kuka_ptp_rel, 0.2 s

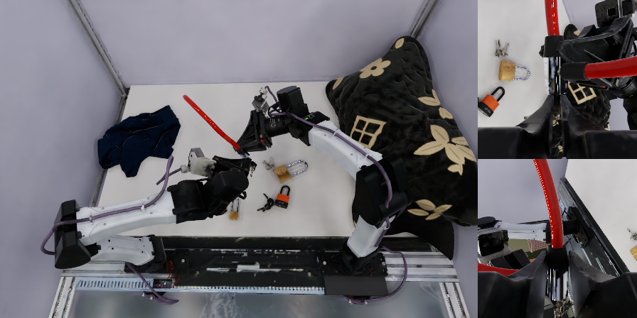R joints 29 101 80 -18 -58 48, 289 38 255, -5 94 -33, 16 -32 -93, 25. L joints -69 69 56 -24 -52 -103, 229 22 263, 91 -18 -38, 30 -36 88, 8. Camera -163 2 965, 50 5 -87, 2 -100 -4

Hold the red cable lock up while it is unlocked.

R: PTP_REL {A1 0.00, A2 0.05, A3 0.26, A4 0.46, A5 -0.10, A6 -0.09}
R: GRIP(0.0)
L: PTP_REL {A1 0.22, A2 0.39, A3 0.74, A4 -0.21, A5 0.12, A6 0.01}
L: GRIP(0.0)
